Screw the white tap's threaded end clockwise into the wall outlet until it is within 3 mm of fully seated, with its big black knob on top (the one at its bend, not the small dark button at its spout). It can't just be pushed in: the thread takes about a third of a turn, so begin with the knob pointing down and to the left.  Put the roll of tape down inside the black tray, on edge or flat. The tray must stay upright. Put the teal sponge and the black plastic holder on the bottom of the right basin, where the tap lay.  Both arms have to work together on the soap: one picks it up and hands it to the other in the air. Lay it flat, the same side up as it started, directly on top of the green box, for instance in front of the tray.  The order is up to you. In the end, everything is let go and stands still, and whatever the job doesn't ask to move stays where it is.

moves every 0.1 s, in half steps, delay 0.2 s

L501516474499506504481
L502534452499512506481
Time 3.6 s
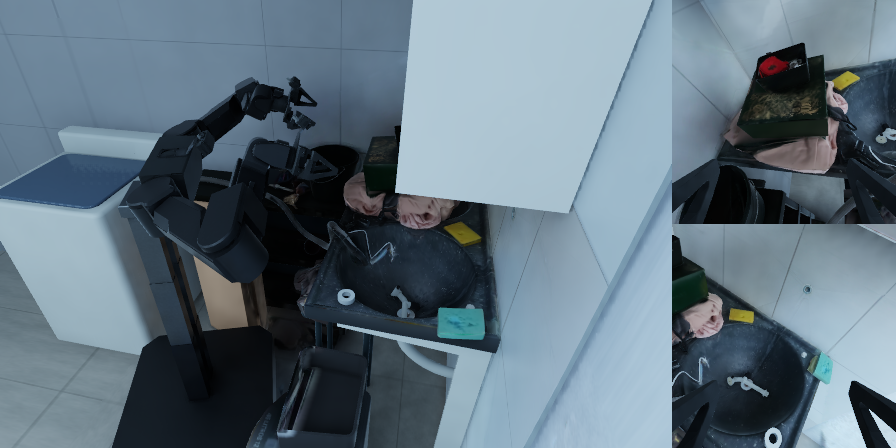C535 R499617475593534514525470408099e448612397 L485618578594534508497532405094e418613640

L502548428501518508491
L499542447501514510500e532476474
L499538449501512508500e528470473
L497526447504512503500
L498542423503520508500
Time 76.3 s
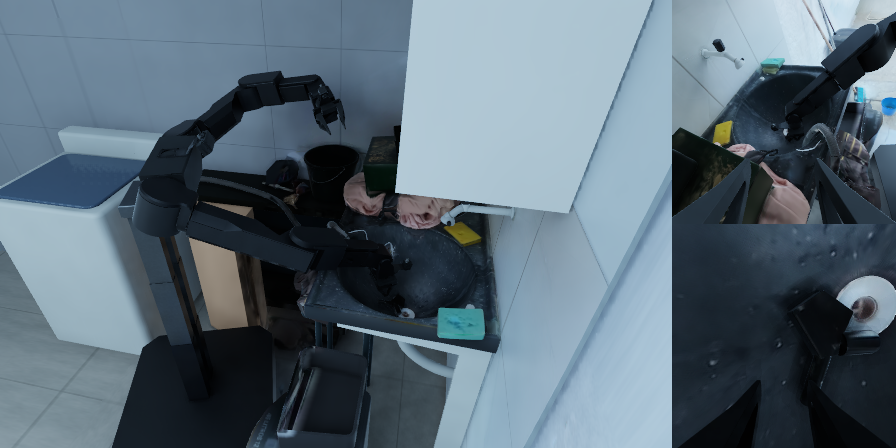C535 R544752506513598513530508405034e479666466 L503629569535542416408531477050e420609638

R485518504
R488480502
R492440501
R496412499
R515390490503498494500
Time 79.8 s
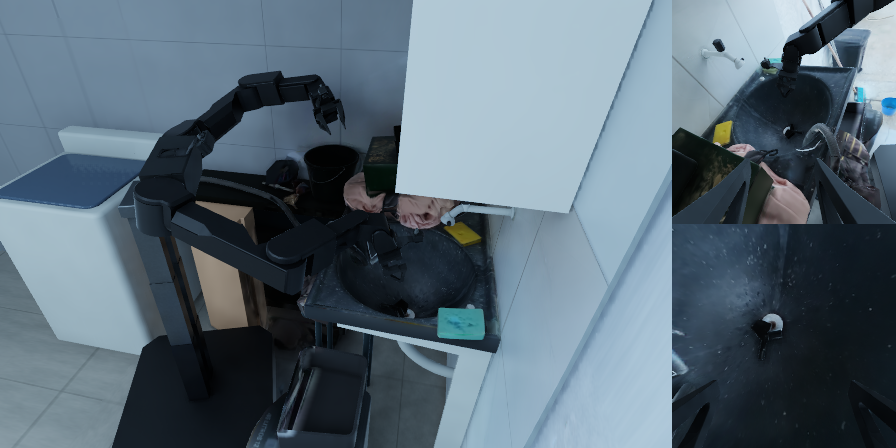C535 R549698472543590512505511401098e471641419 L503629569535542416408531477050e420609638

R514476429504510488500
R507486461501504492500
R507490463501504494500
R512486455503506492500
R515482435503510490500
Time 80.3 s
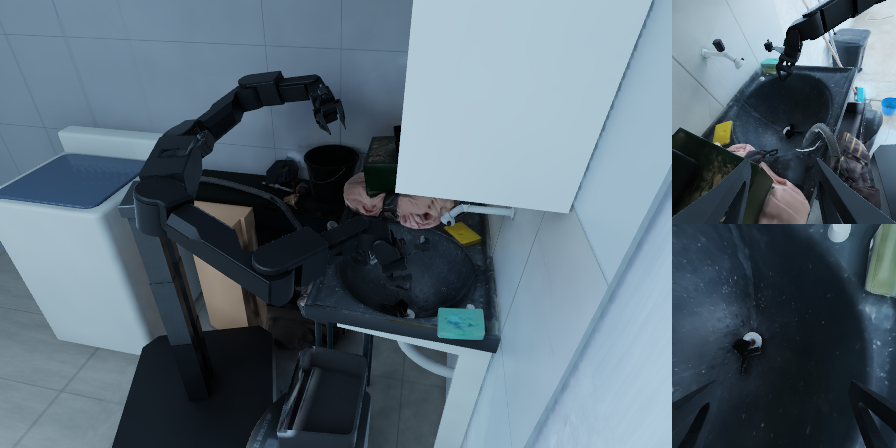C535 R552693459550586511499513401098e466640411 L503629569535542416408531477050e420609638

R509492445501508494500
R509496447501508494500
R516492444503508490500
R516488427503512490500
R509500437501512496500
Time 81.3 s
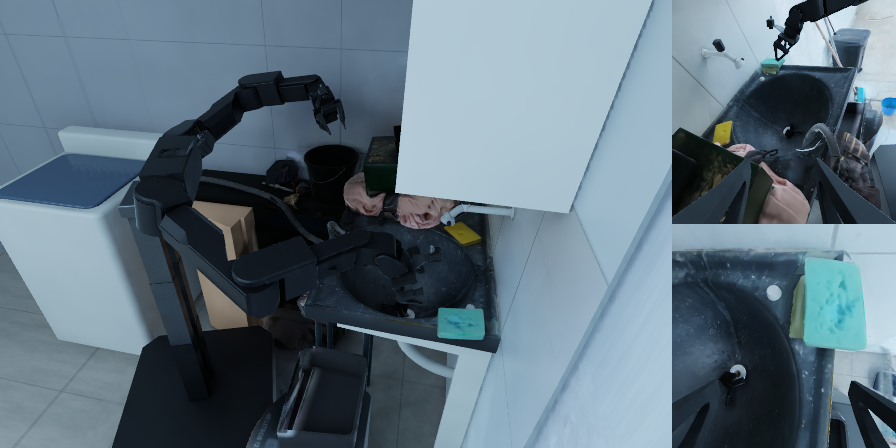C535 R560681432566574508489520403098e458639401 L503629569535542416408531477050e420609638

R518534454500508500500
R517540476
R517542494
R515544506e517528521
R513540512
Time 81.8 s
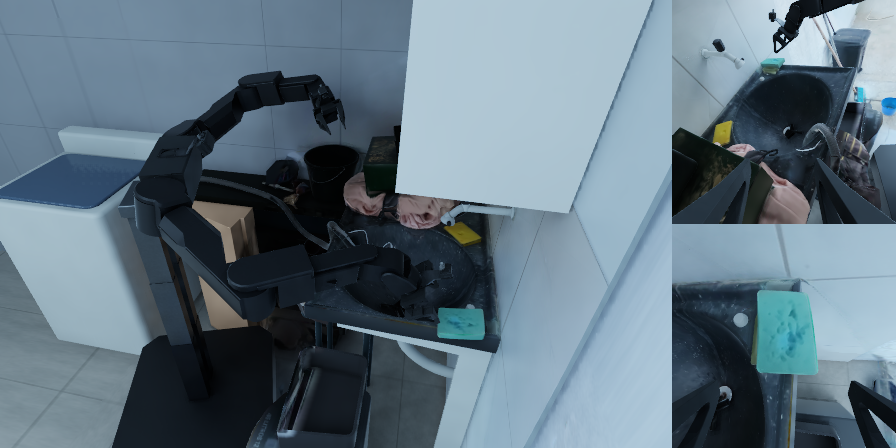C535 R564684422569572504484521404098e457640400 L503629569535542416408531477050e420609638

R511538508
R510534503
R510534503
R509536505
R507534507
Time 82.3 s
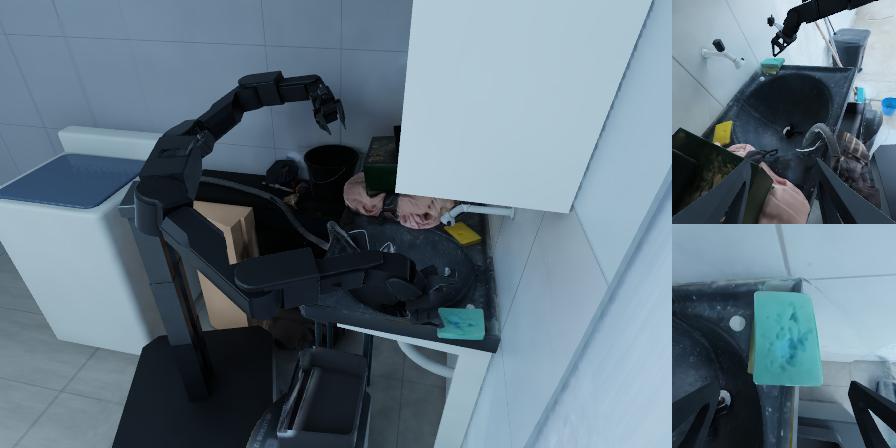C535 R567687423569573505484522404098e460642403 L503629569535542416408531477050e420609638

R501530506
R499524506
R499522506
R499522506
R499522506
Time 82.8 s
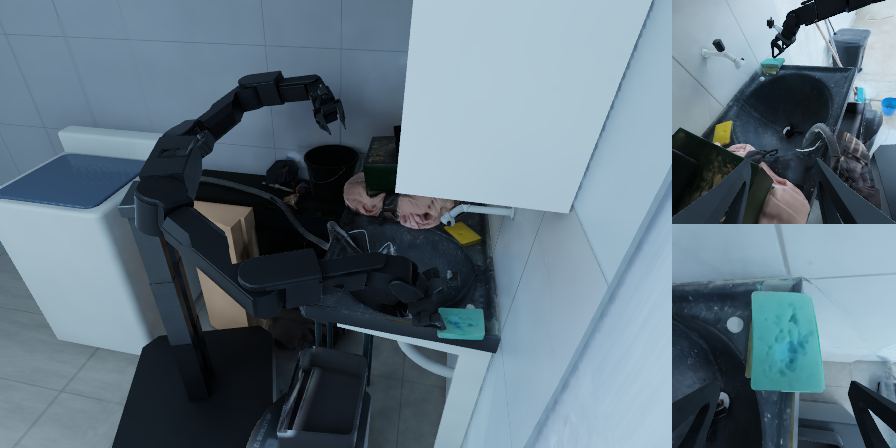C535 R568689423569573505484522404098e461643404 L503629569535542416408531477050e420609638

R499518506
R499510504
R500504500
hold
hold
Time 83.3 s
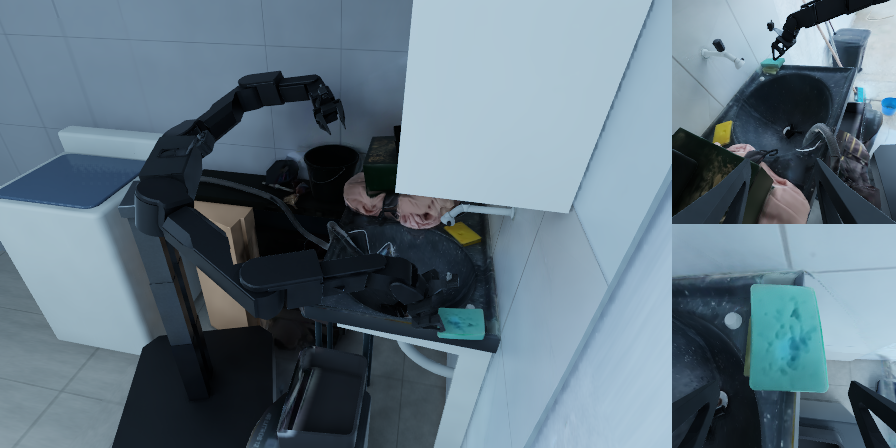C535 R568691424568573505485521403098e462644406 L503629569535542416408531477050e420609638

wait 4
R510510499500498500500
R518520498500494500500
R521530497
R519530492500500502500
R517530492
R517530492
R517532494
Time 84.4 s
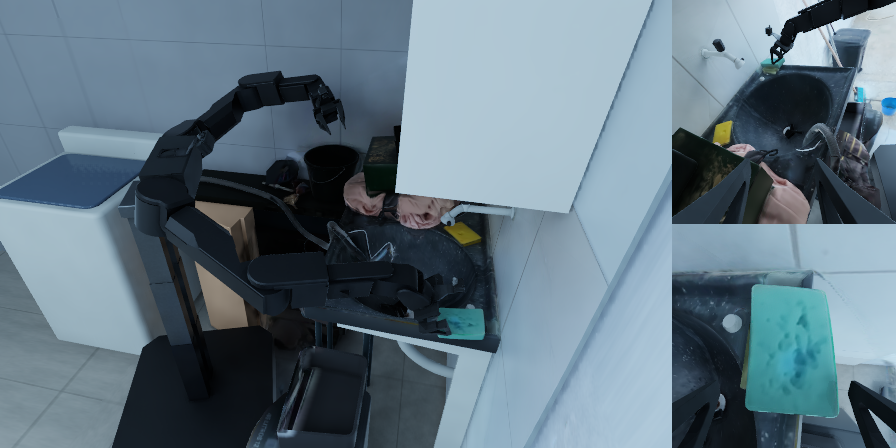C535 R573696425568573509489522403098e465646410 L503629569535542416408531477050e420609638

R517534496
R509522495
R501510492
R497502490498502500460
R497500492498500500460
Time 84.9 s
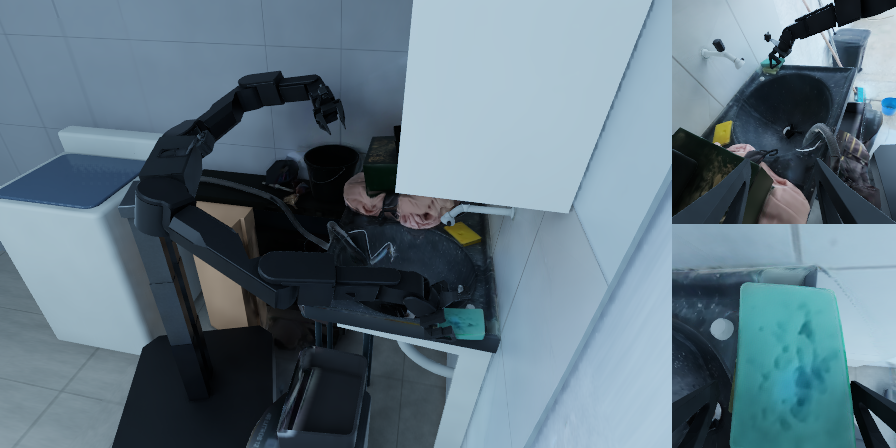C535 R576702425568573508488522403098e469648415 L503629569535542416408531477050e420609638

R497502494500500502467
R499502496500500502486
R499500496500500500485
R499500494500502500485
R497482506
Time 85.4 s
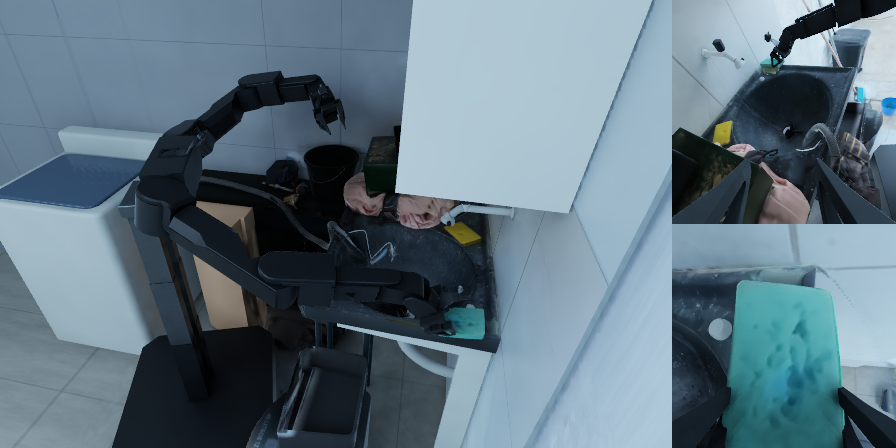C535 R576702425568573508488522403067e468648415 L503629569535542416408531477050e420609638

R496464514
R486450530
R478444543
R481444550501494494490
R490452545501492494490
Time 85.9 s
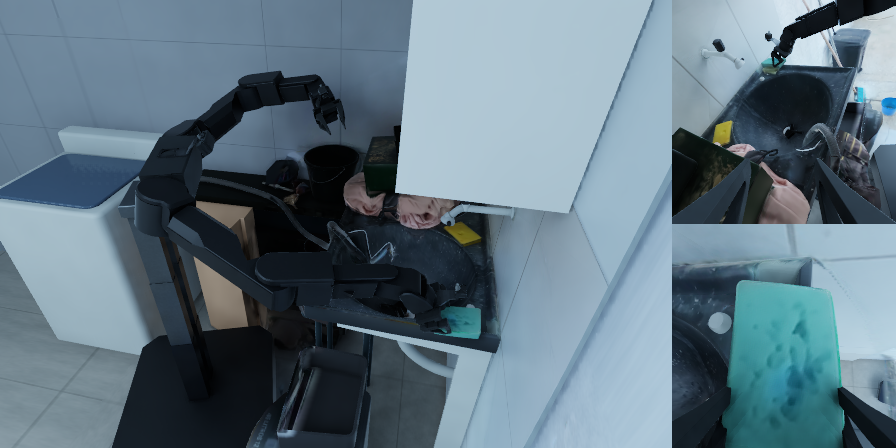C535 R572699427566575505485520403067e467647413 L503629569535542416408531477050e420609638

R493460533501494496490
R495466520
R496466512
R496466512
R496466514
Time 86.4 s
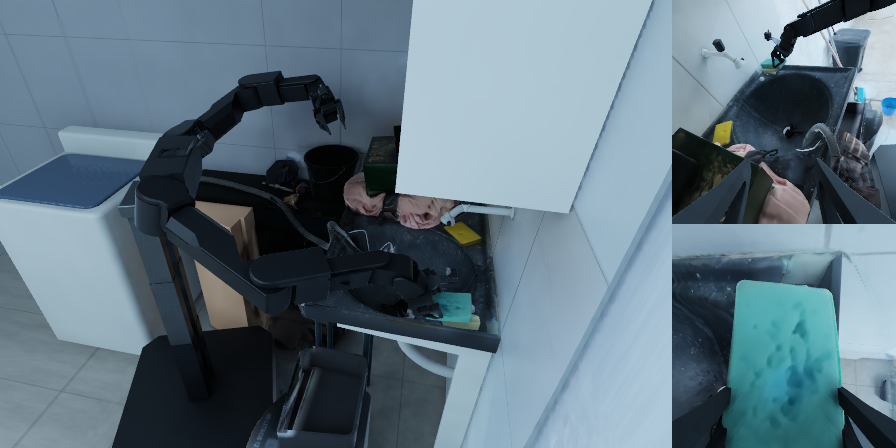C535 R569696434566575507488520403067e465646410 L503629569535542416408531477050e420609638

R498466514
R501468510
R501470504
R504472501
R504472499
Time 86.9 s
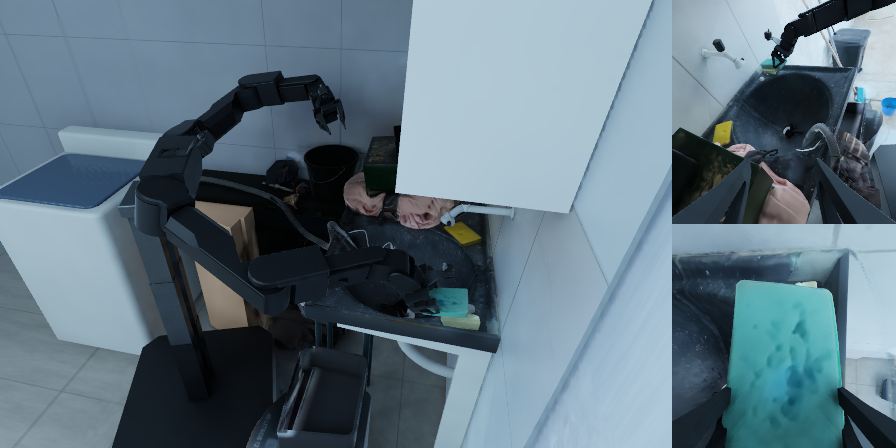C535 R568695437566575508488520403067e464646409 L503629569535542416408531477050e420609638

R504474499
R504474499
R504474499
R504480499
R502490500
R500496500
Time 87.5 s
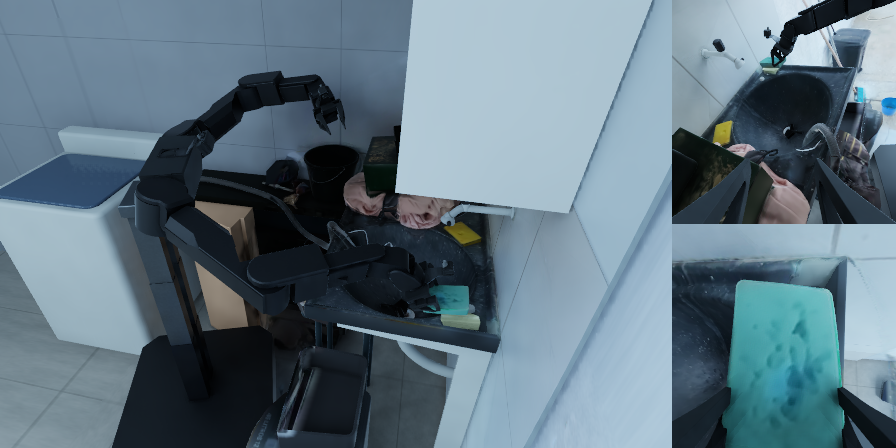C535 R568692437567574508488520403067e464645409 L503629569535542416408531477050e420609638

hold
hold
hold
R502496500
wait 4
R488504529492490503490
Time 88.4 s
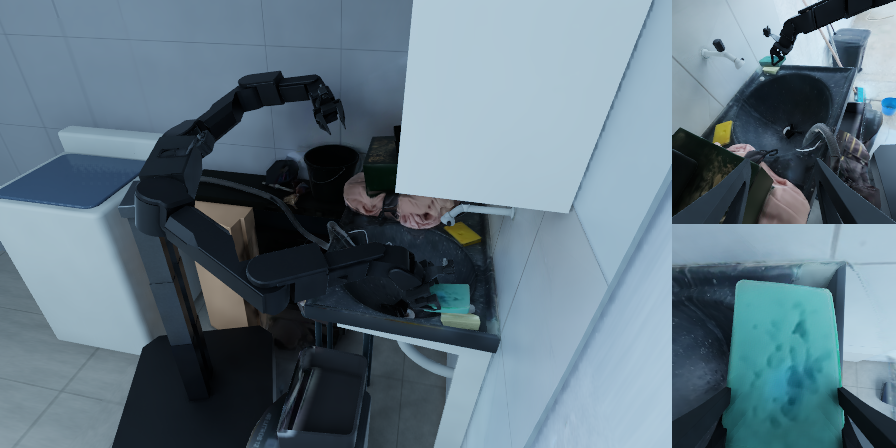C535 R568691437567574508489520403067e464644409 L503629569535542416408531477050e420609638

R474504555483482504490
R478502558484480502490
R475504563483478504490
R471506565479476505490
R476504561485480504490
R477502566485480504490
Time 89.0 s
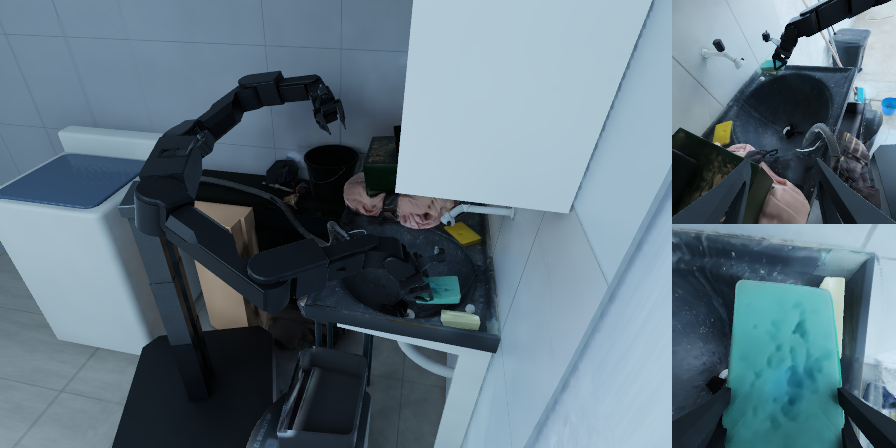C535 R562692448562578506503505400067e465642410 L503629569535542416408531477050e420609638

R474504573479476505490
R478504572483476504490
R478512576483474504490
R475520569477472507490
R479538566475468509490
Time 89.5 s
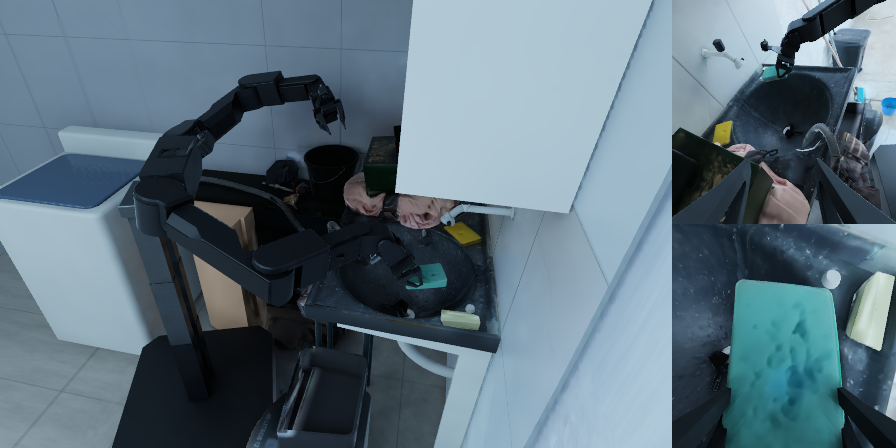C535 R557693458559581504517492402067e468640413 L503629569535542416408531477050e420609638

R488550557475466507490
R499570526475472507490
R508580501475478507490
R509566491483488506490
R505572495483486508490
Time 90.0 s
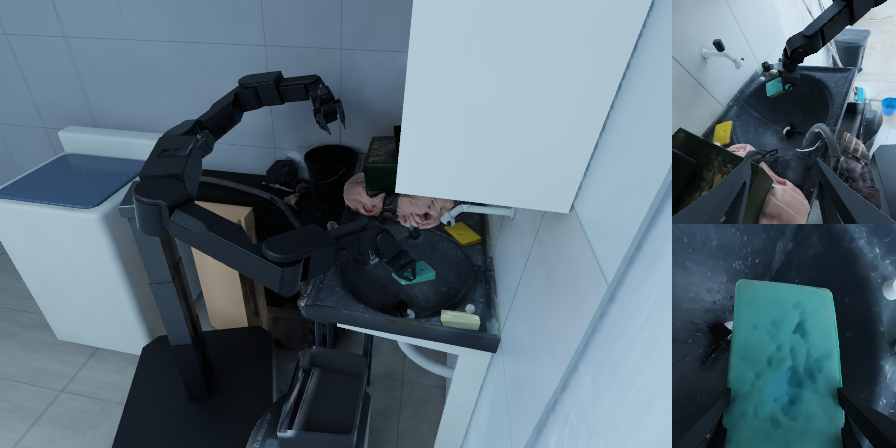C535 R555703468554584501543473414067e472640421 L503629569535542416408531477050e420609638

R504588499477478509490
R500582500481486509490
R498586498483486510490
R504586497479478507490
R503578492481486508490
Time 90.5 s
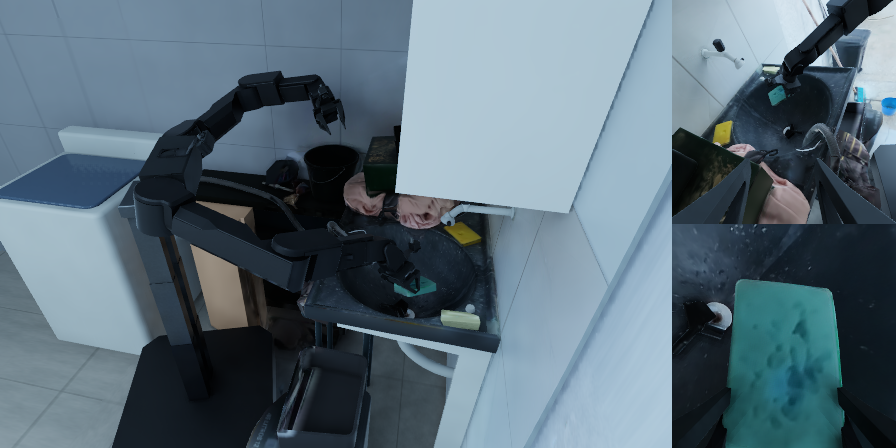C535 R557715468551586497556464425067e475642428 L503629569535542416408531477050e420609638

R499582496481486509490
R503586496477480509490
R501576496483486508490
R497582496483486508490
R501586490479482507490
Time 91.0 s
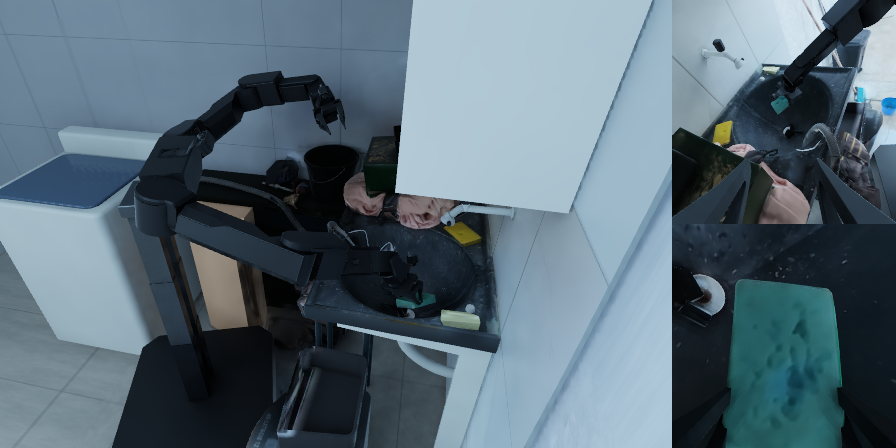C535 R560730468548587492568457441067e479648438 L503629569535542416408531477050e420609638

R497570492483490508490
R492568497487494506490
R495568495489492505490
R491576495491496505490
R484578502494498503490
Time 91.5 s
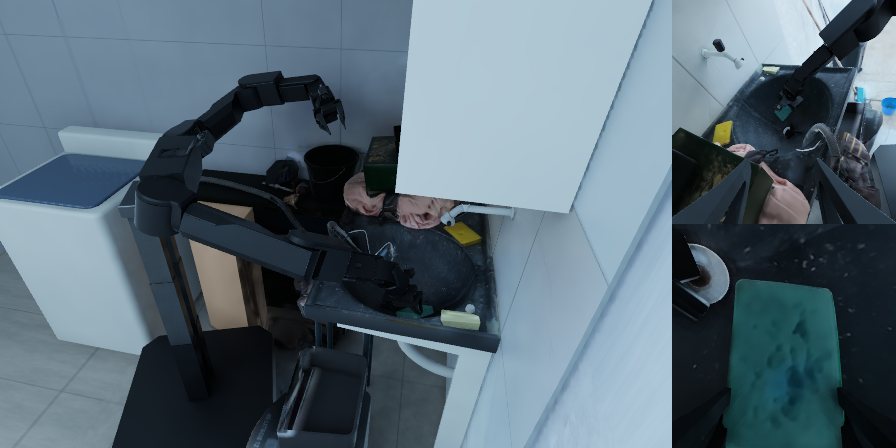C535 R562742467548587488575453453067e480654449 L503629569535542416408531477050e420609638

R486552500496500503522
R486530496496500503522
R492514497498500502517
R492514501
R492516503
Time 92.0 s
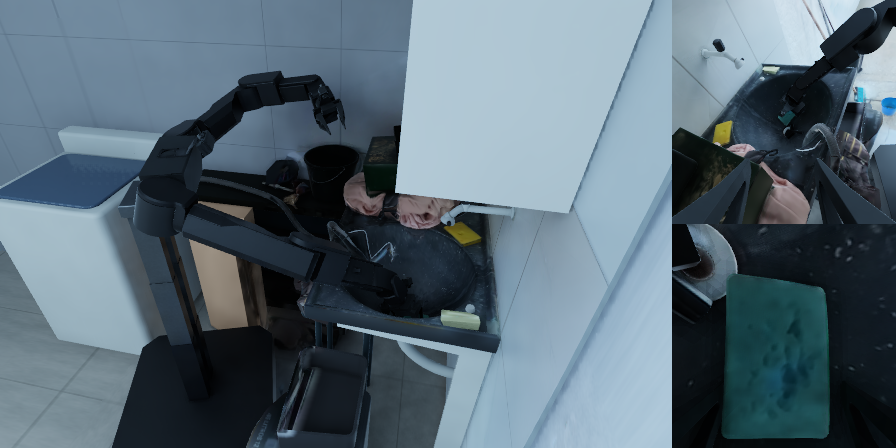C535 R561750467547587487575453454087e480660455 L503629569535542416408531477050e420609638

R492514501
R492514501
R490480503
R489442505
R493412509504496501500
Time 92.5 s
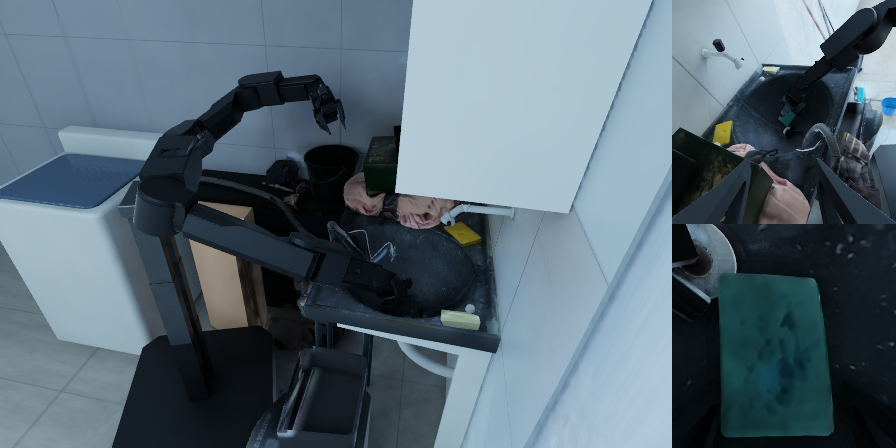C535 R558750467544588484576453455087e480657451 L503629569535542416408531477050e420609638

R512382504505498495500
R511420512507498495500
R503466521506496497500
R498492512
R499494510
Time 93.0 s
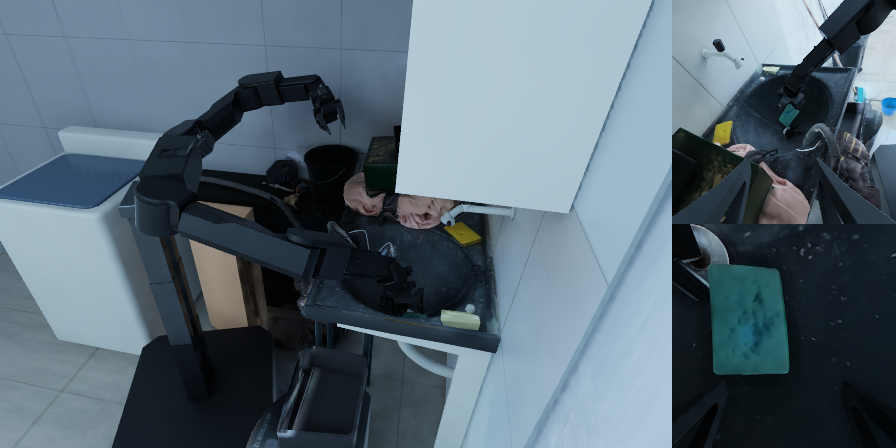C535 R559735466546587484576452457087e480649443 L503629569535542416408531477050e420609638

R501494508
R501494508
R501494506
R501494506
R502496502
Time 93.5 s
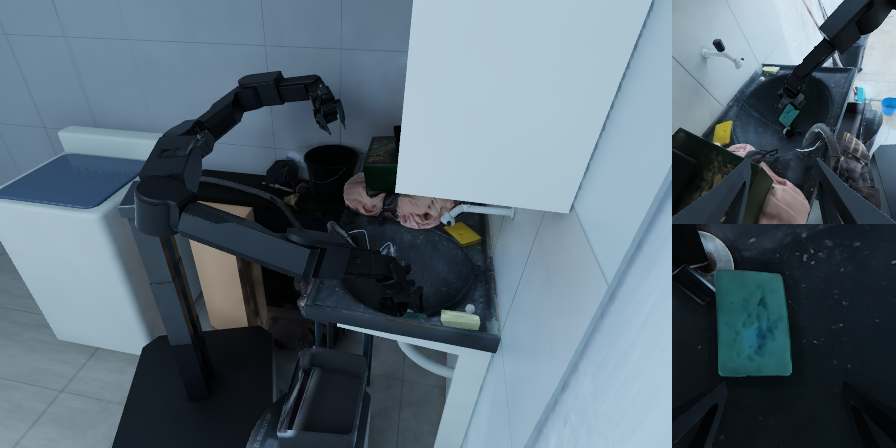C535 R558735467546587486577452457087e480649443 L503629569535542416408531477050e420609638

hold
hold
hold
R492470499511512493470
R482442500520524487470
R474426500524522485482
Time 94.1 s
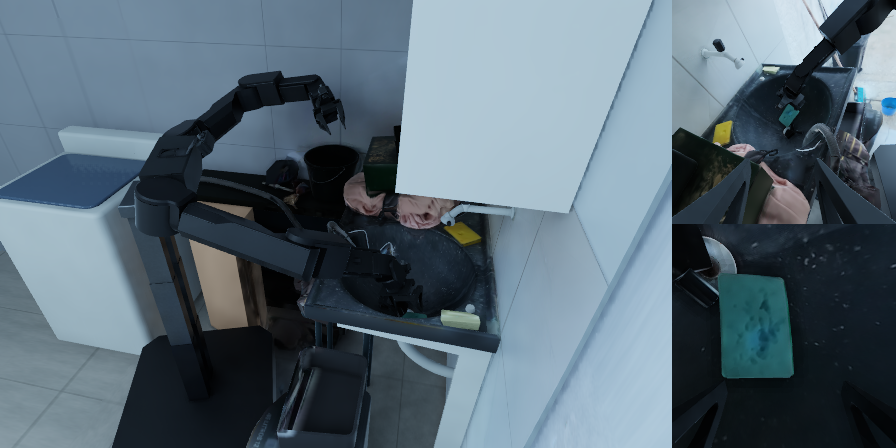C535 R557733467548586486571452448066e479647438 L503629569535542416408531477050e420609638

R477416509524522485500
R477418521524520485500
R475420523524518483500
R474422513524520483500
R477422507524522483500
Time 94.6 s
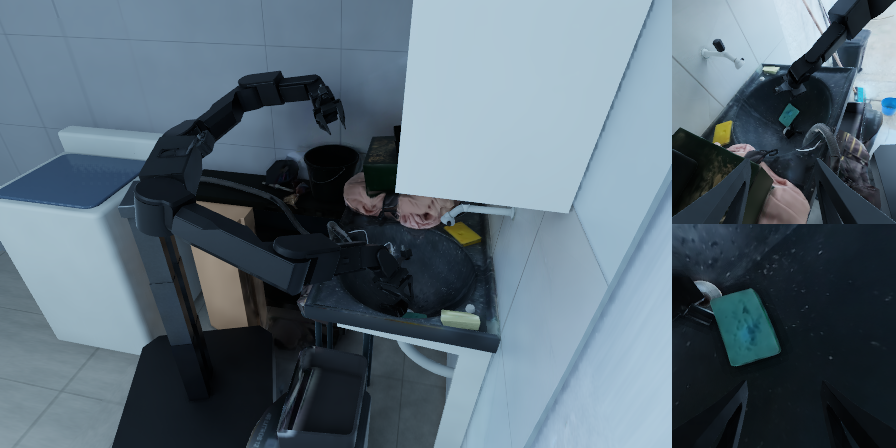C535 R553716467557582490551456426055e474644425 L503629569535542416408531477050e420609638

R486428498522522483500
R493436491522522483500
R508450467522524483500
R519464450524524483500
R523476432522528485500
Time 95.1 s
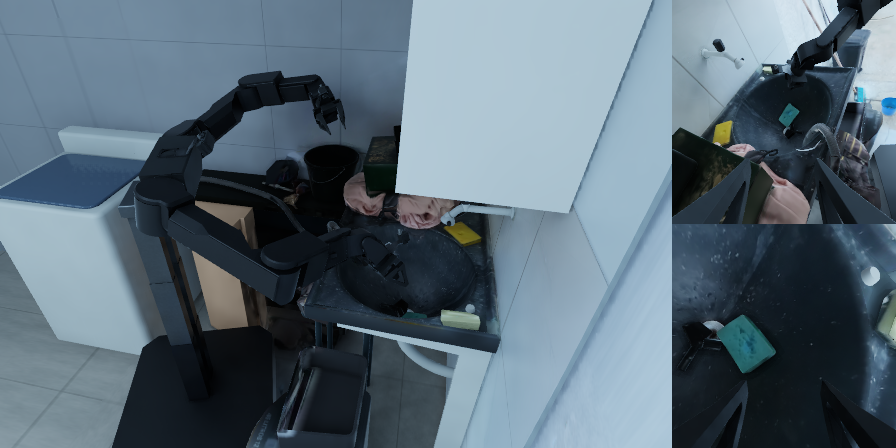C535 R552698463568573493523470408055e469643415 L503629569535542416408531477050e420609638

R520494426522528487500
R510506453511518493500
R516500444511520493500
R525492437518524488500
R516498442511520493500
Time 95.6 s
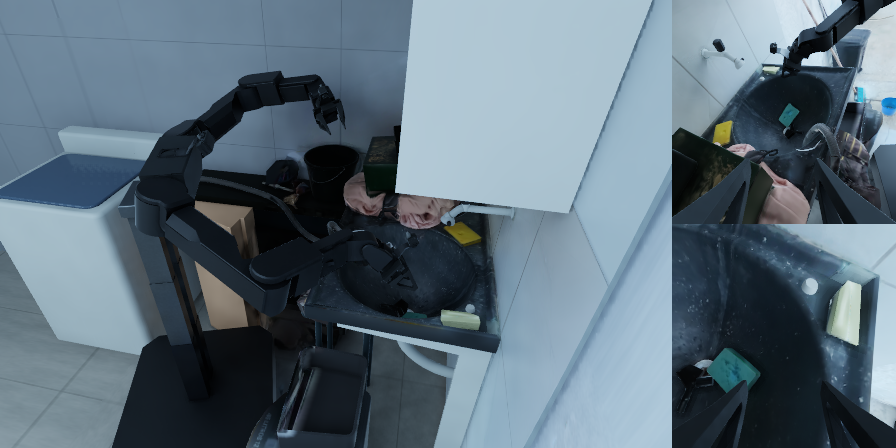C535 R557693453575565493504485401055e464646409 L503629569535542416408531477050e420609638

R517504434511522493500
R525500437515524490500
R515506448511518495500
R520516456506514497500
R527526463506512497500
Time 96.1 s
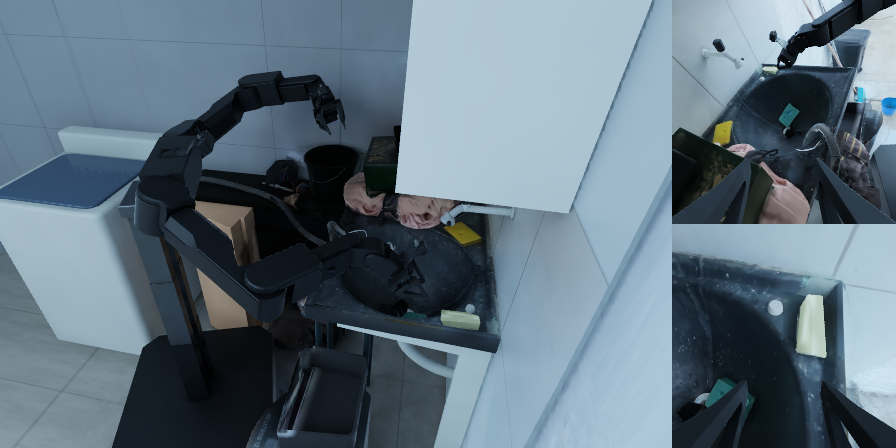C535 R561690442579561489489497401055e463648407 L503629569535542416408531477050e420609638

R527530465504510501500
R522532487
R520530499
R518530498
R512530498
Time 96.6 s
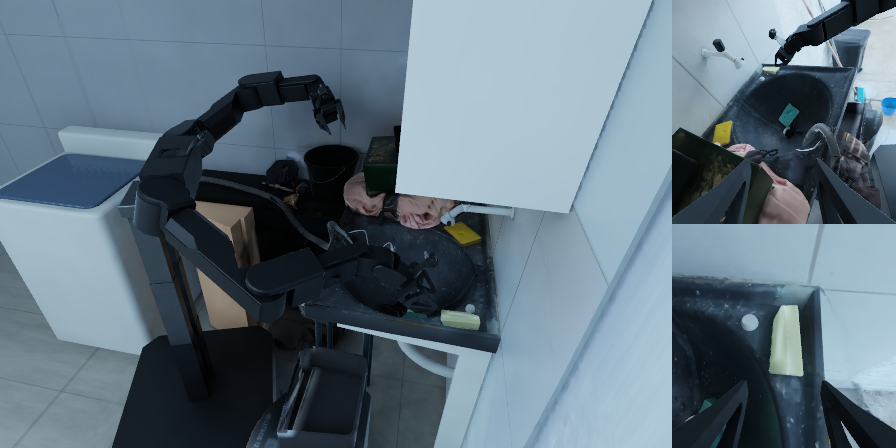C535 R567692436580559486483500401055e463650408 L503629569535542416408531477050e420609638

R510528497
R510528499
R512526500
R512526500
R506522499
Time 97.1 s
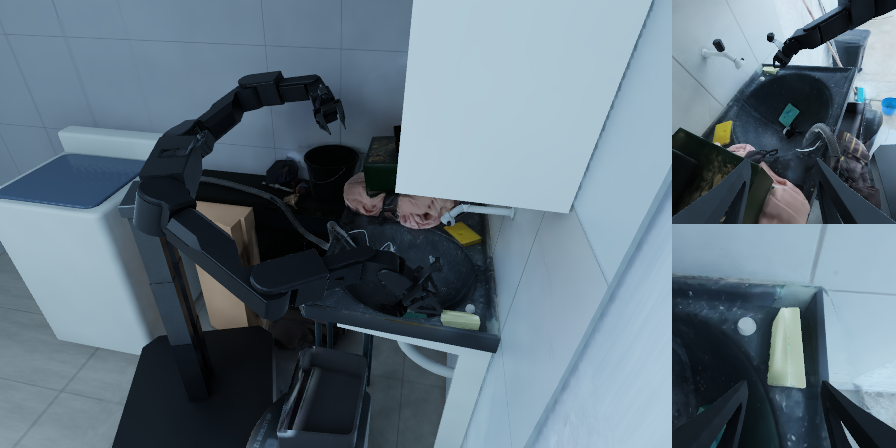C535 R571695435580559486483500402055e465651411 L503629569535542416408531477050e420609638

R502518498
R500516502
R500516502
R499516504
R499516504
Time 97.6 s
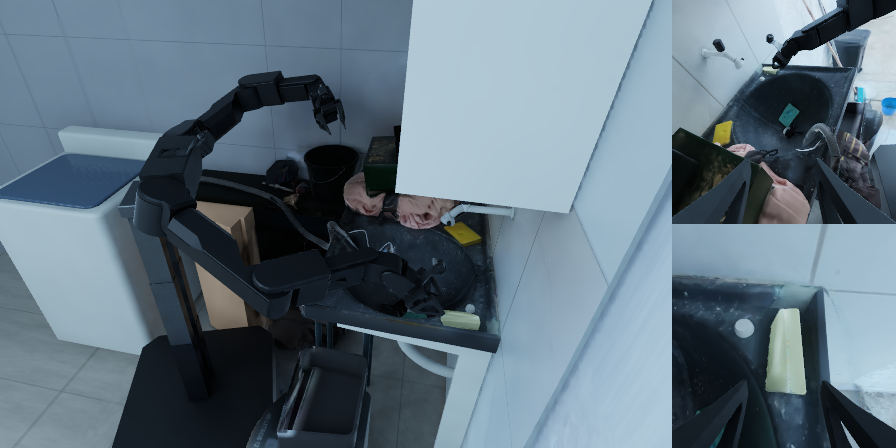C535 R571696435579559486482500402055e466652412 L503629569535542416408531477050e420609638

R499512504
R500506502
hold
hold
R506508499500502500505
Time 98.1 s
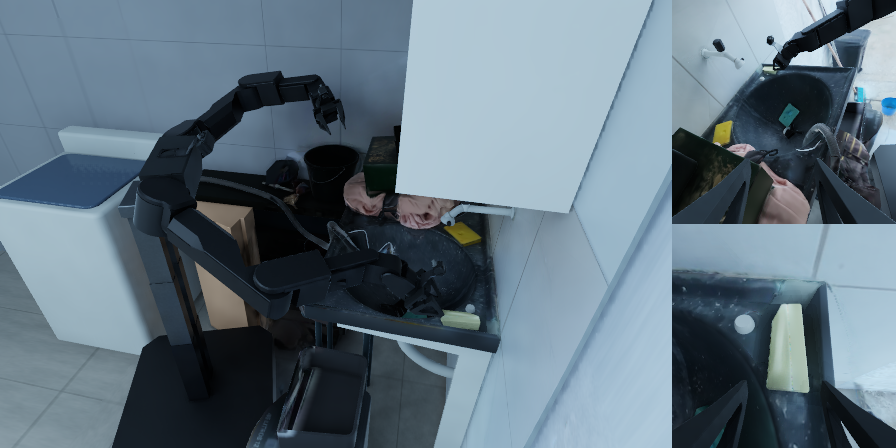C535 R571698435579560486482500402055e466653413 L503629569535542416408531477050e420609638

R512514500500504500505
R514520500
R514520500500504500500
R513520492
R513520492
R511520491
